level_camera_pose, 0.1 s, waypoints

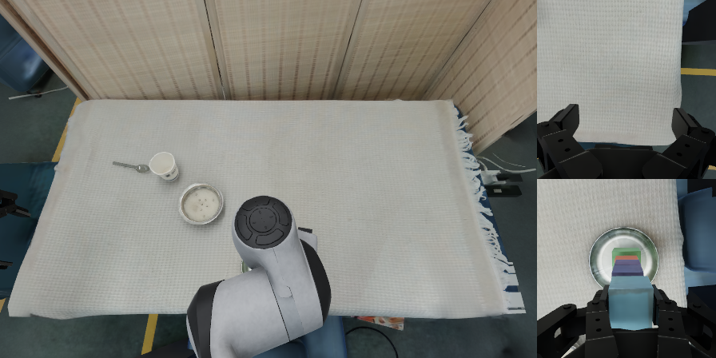R -8 662 95, 0 100 1, -17 1 -99, 33. L -481 540 117, 2 100 2, -5 2 -100, 85. Camera 858, 0 91 40, 100 0 0
R498665274500600501483501401033 L380635279502600502495502400085

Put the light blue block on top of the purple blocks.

R498668274500600500482500402000 L380635279501600502495502400085
